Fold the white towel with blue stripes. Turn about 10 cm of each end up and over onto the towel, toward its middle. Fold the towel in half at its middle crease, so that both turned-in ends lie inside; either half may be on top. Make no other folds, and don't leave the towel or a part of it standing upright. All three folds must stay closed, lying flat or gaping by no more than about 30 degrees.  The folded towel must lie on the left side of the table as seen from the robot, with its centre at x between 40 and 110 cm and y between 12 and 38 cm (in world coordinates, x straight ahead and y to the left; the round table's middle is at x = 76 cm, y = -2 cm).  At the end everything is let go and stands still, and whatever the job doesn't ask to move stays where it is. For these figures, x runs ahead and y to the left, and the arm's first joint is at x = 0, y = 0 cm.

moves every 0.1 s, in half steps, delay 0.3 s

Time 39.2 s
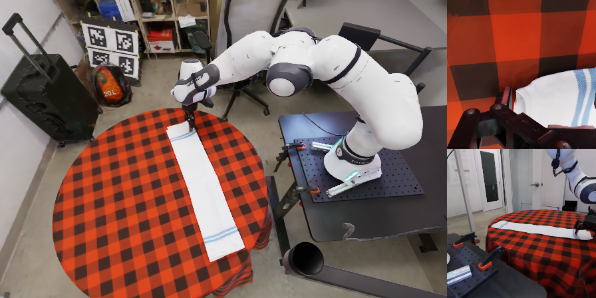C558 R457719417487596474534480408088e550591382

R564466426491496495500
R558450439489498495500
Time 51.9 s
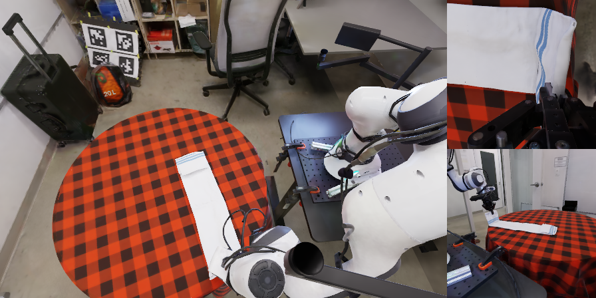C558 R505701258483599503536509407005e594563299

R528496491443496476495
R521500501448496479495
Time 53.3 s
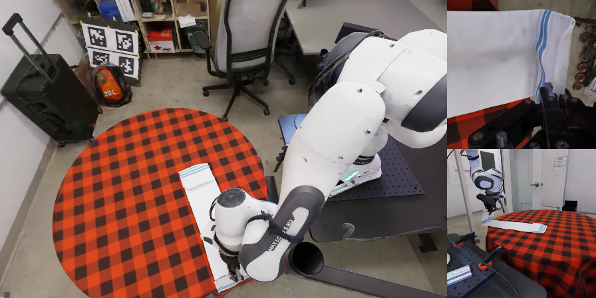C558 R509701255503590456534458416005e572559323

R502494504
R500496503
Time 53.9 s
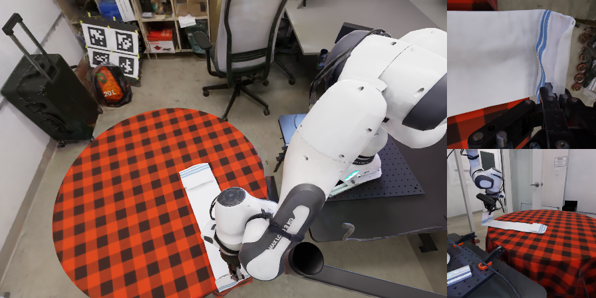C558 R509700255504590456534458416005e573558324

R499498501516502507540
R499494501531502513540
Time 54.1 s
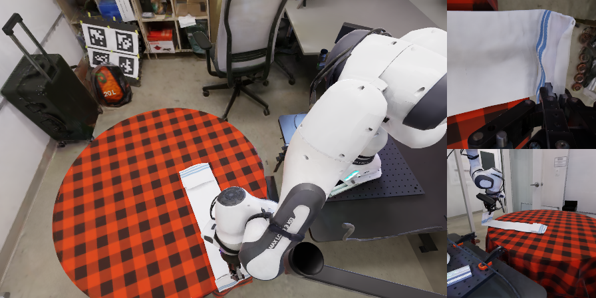C558 R509700255504590456534458416005e573558324

R499492501544500520540
R500488497553498525540
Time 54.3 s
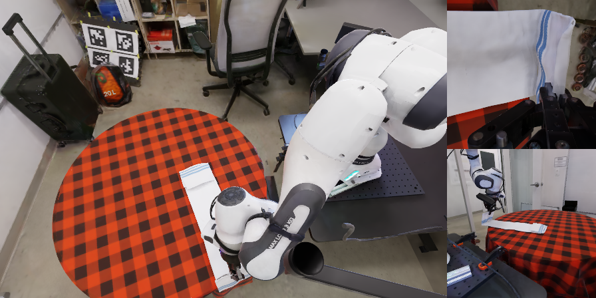C558 R509700255504590457533458416008e573558323

R498488493555498530540
R496492496555498530540
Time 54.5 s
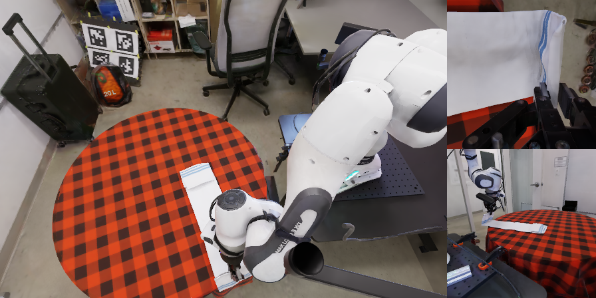C558 R509700256502594466534467412026e577557319

R493496499556498528540
R487502502556498528534
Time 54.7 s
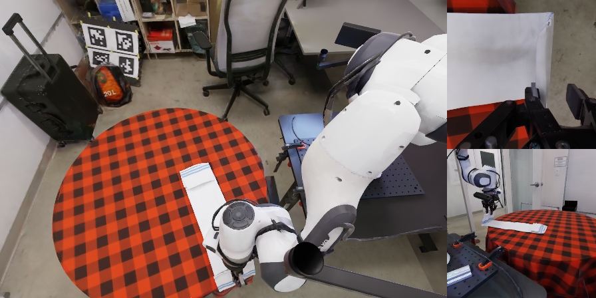C558 R510699256497598480536482408045e583557313

R479508499556498528525
R471512492557496530515
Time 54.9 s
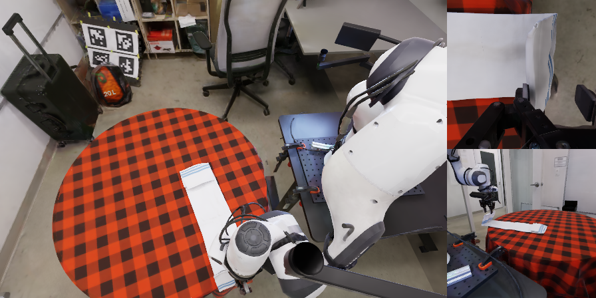C558 R511698256491599493536496407063e590557307

R467516485557496530506
R465518478559494531500
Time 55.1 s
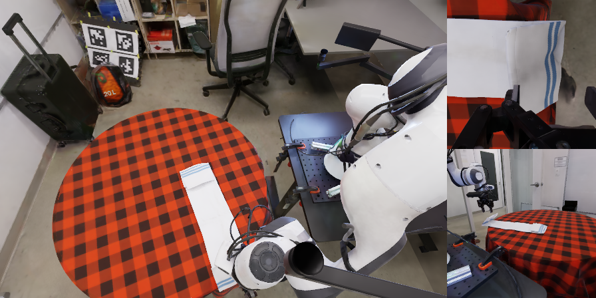C558 R513697258487599506536511407081e596558302

R464524474560492532500
R462526470560492532500
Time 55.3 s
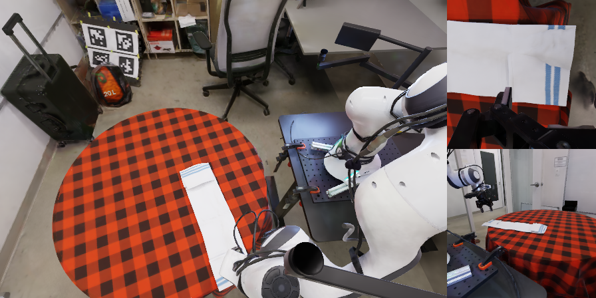C558 R513698259483596520534525409088e601561297

R462536467557490532500
R462544464553490531500
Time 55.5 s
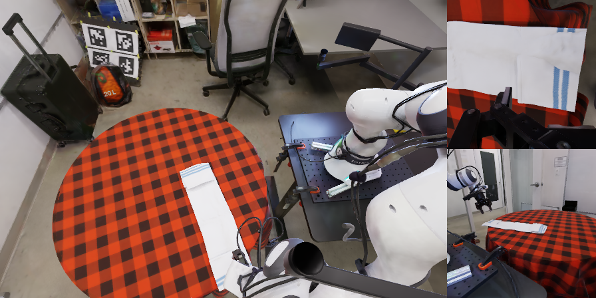C558 R514699259478592533533539414088e605566291

R462554467537490524500
R464562468525488518500
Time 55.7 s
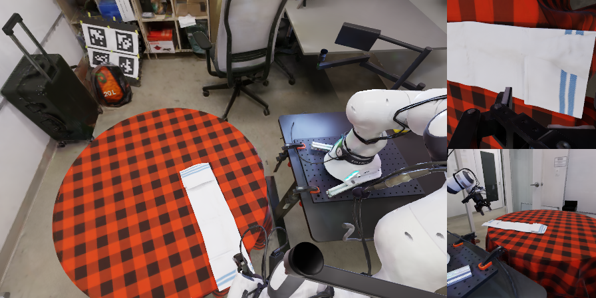C558 R514701259474585545530552420088e608573286

R464564474515488514500
R468562478509490511500
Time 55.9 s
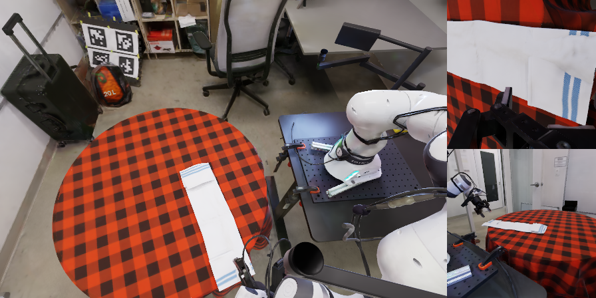C558 R513705259470579554528561426088e610581282

R471560478506492508500
R475562477503490506500
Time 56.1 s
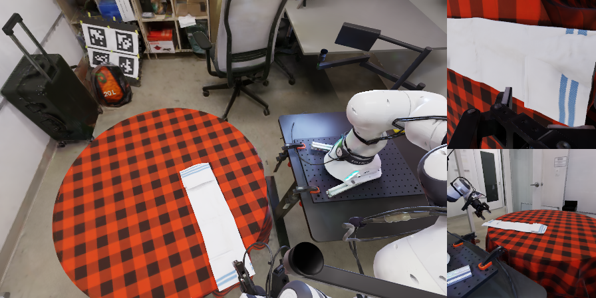C558 R512710259468576557527565429088e610587279

R477560478502490504500
R478558479499490504500
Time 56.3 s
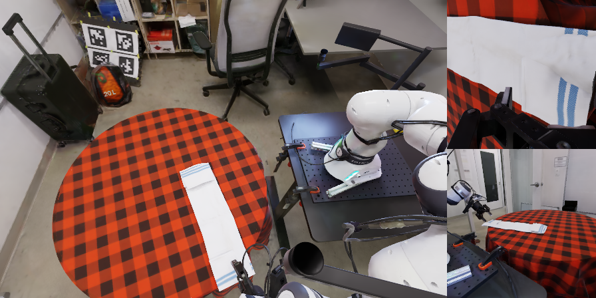C558 R511713260467574558526566430088e610590278

R477546484497490503500
R476538488497490503500
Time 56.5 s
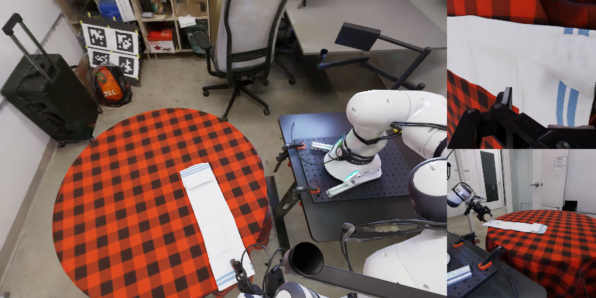C558 R510716261467573559526567431088e609593278

R476522488497490503500
R477510489497488503500
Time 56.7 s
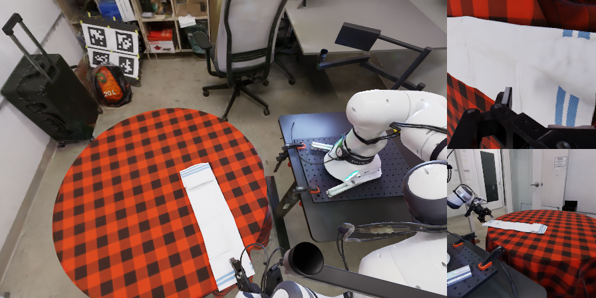C558 R510719263467573560525568431088e608595277

R481494488497488503500
R485480486497488503500
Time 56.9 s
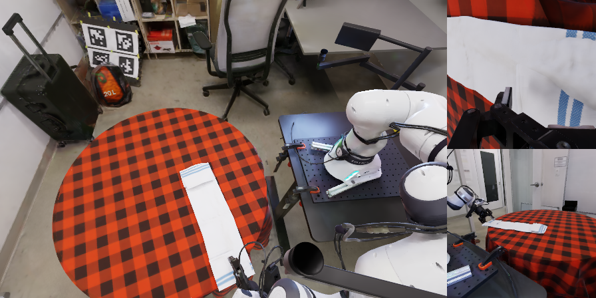C558 R508720264467573560525568431088e607595277

R490462485497488503500
R493448485499486501500
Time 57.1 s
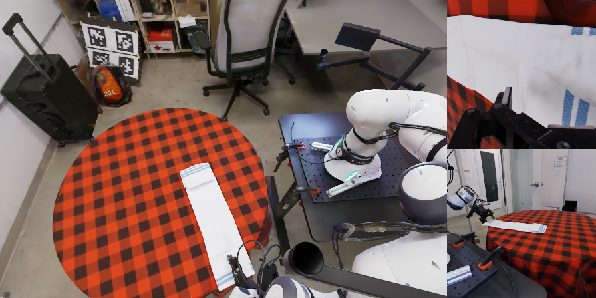C558 R507720265467573560524568431088e606595278

R493440487497486500500
R496436493497486500500
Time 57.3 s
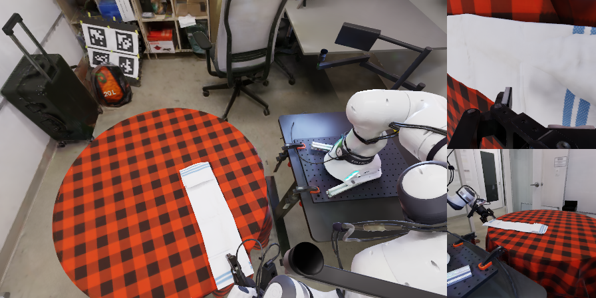C558 R506718266467573560524568430088e606594278

R493434502500486500500
R493438507500486500500
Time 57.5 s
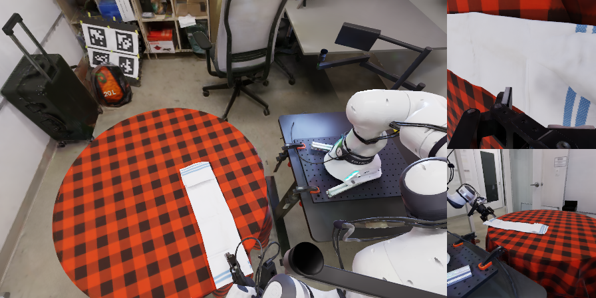C558 R506714266467573559523567430088e606591279

R493448507501486499500
R494458506501484499500
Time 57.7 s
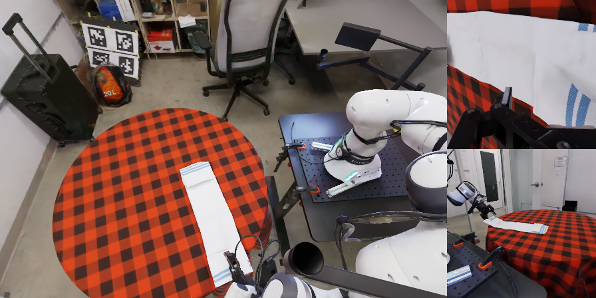C558 R505709267467573559523567429088e607588280

R497474494501484499500
R498484487500484500500
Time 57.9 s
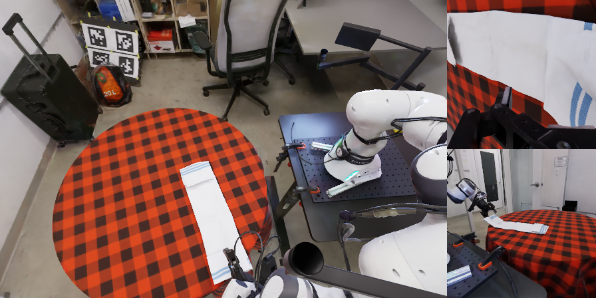C558 R504705269467573559522567429088e607584281

R498492479500484500500
R496496475500482500500
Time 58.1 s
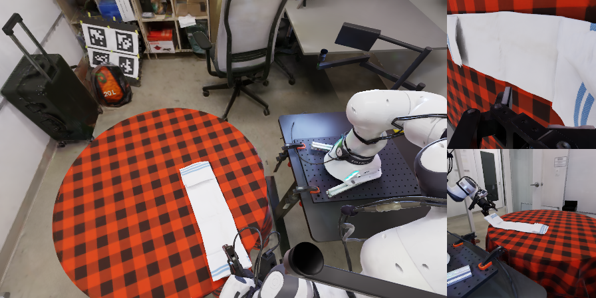C558 R504703271467573560523567430088e607582281

R494496475499482501500
R494496475499484501500
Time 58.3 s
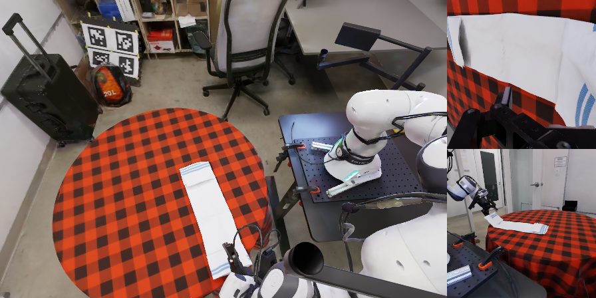C558 R504702272468574560523567430088e608581282

R497494480500488500500
R498494487500492500500
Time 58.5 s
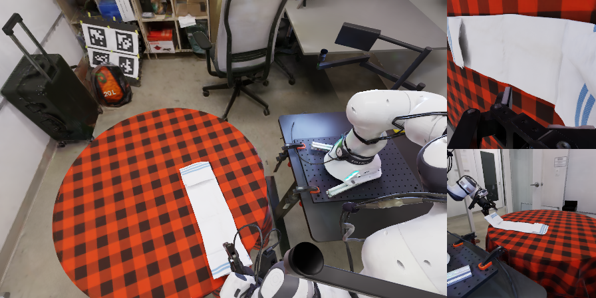C558 R504702271467574559524567430088e608581282

R498496493
hold
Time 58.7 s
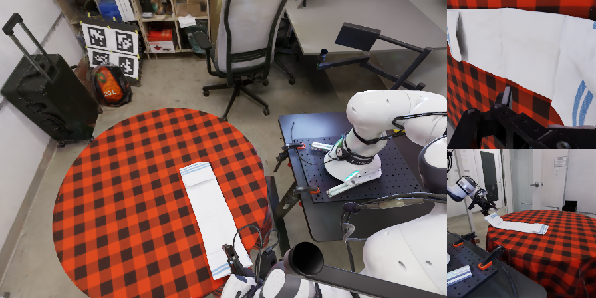C558 R504702270464574558526567431088e608581282

hold
hold
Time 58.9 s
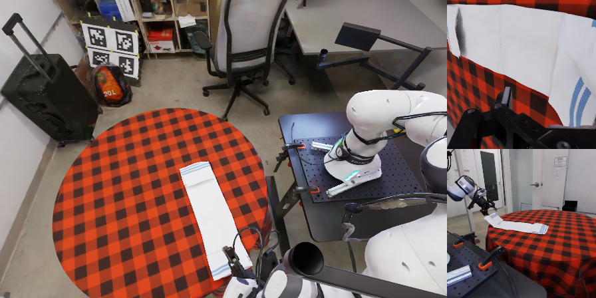C558 R504702268463574557528567431088e609581282

hold
hold
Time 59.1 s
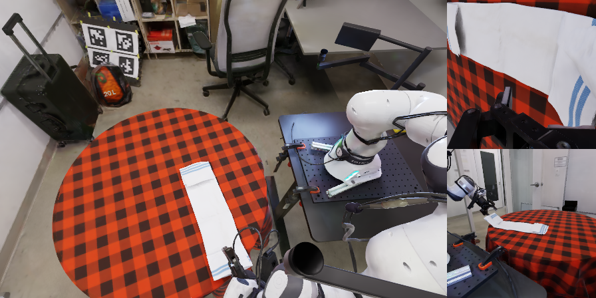C558 R504702269463574557528567431088e609581282

hold
R499500499494500497460
R499500499490500496460
R501500499480500492460
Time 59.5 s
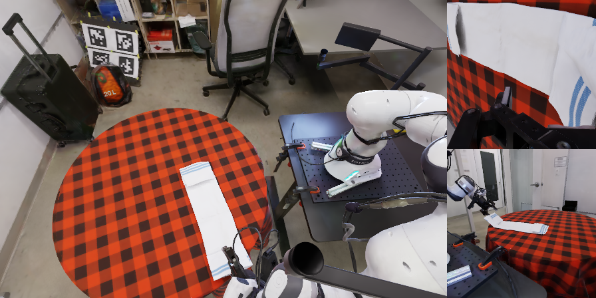C558 R504702269463574557528567431088e609581282

R503498500471502487460
R506498500464504483460
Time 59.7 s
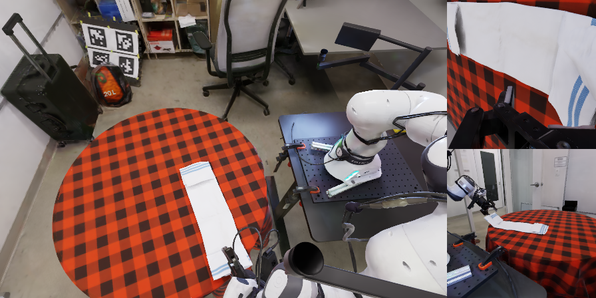C558 R503702268463574556528566431074e609580282

R511500497460504478460
R515500495458504477460
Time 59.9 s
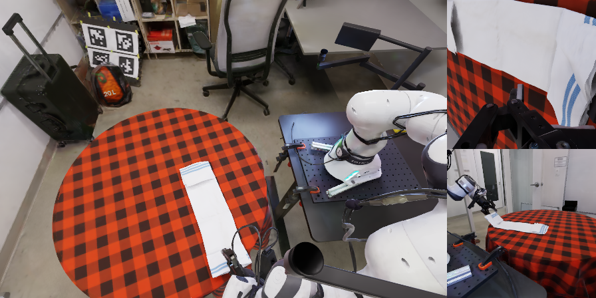C558 R502701268462577552530563428054e608578283

R518498492458504477465
R520498491461504480475
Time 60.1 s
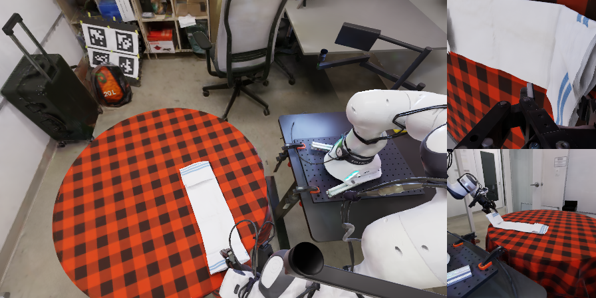C558 R502701269465582545532556423035e605574286

R520498491464504483485
R517488494473504485491
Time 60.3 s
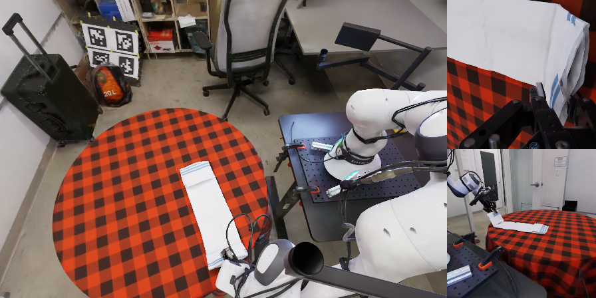C558 R502701269469587537534547419015e602570290

R514476497478504488492
R509450505478504488492
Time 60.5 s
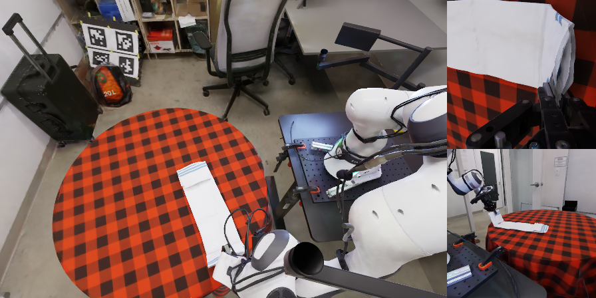C558 R502700269472591530535539415009e600566293

R506428511477504486492
R498404531471504484492
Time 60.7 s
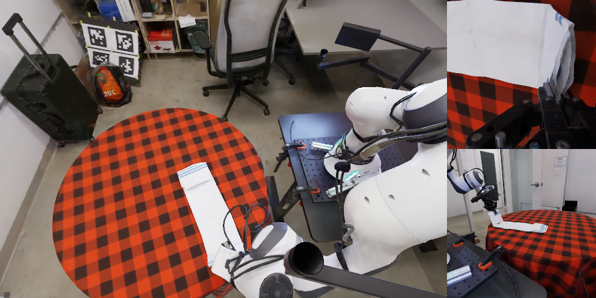C558 R502699269474593526536534413008e598563296

R491386550464504483492
R482376580457504479492
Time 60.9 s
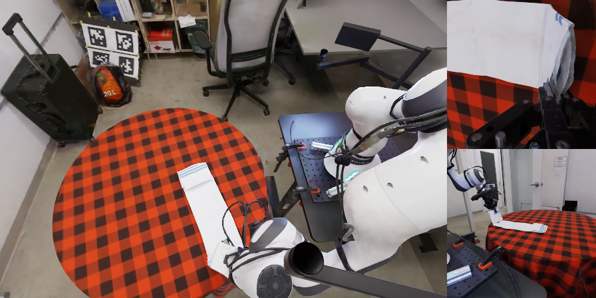C558 R502695270475594522537531412008e597559300

R479370601451504476492
R471382627446502473492
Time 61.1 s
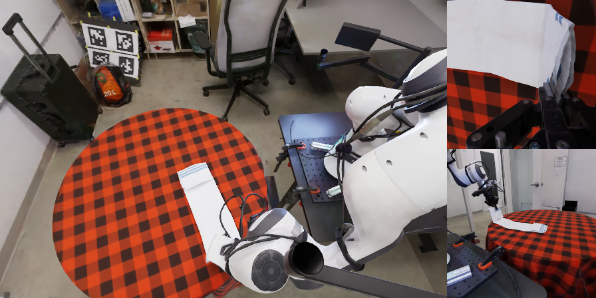C558 R500687273477596516537524410008e596553307

R467394642441502472492
R462426654438500472492
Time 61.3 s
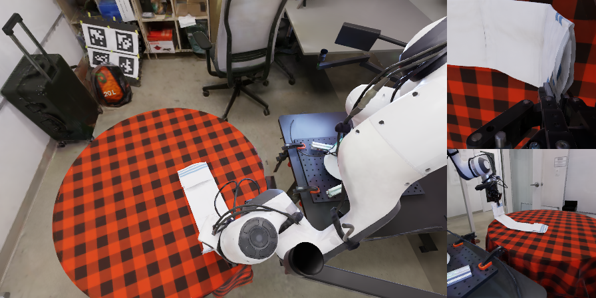C558 R496678280482598506538512408008e595547318

R455454655438500472492
R449488650436500472492
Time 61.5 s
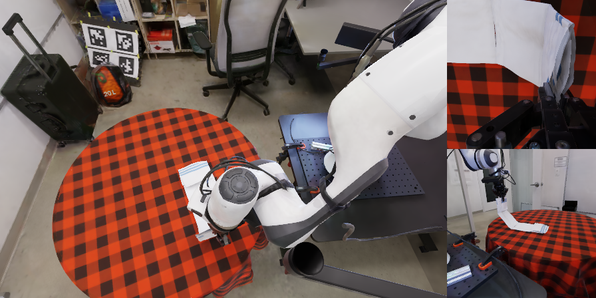C558 R492669292488599492537498407008e594542329

R437512639434500473492
R426546625434500473492
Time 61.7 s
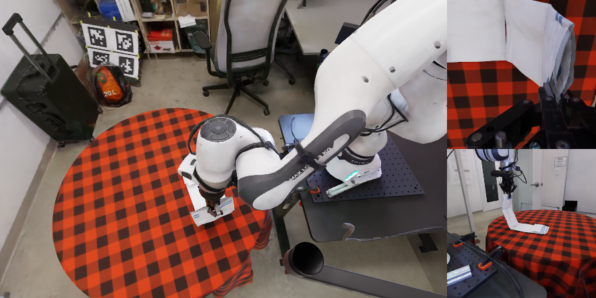C558 R489664306494597478536481409008e592540338

R414576617436498475492
R412604601438498475492
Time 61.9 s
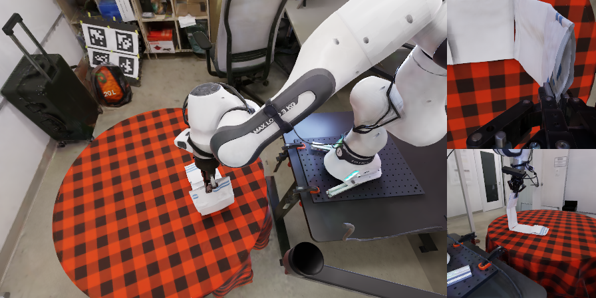C558 R488663320501593462534464413008e589540344

R411624592441498478492
R417630567446498479492
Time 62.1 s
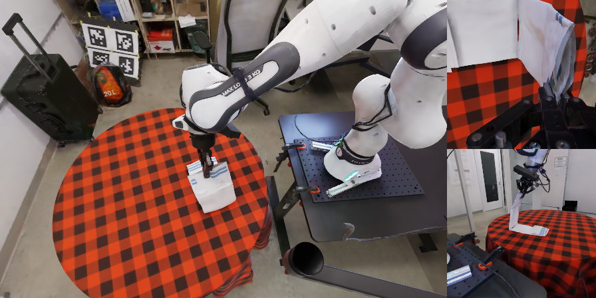C558 R485665332506585448531449420008e580544348

R424628549447498480492
R431620520451498482492
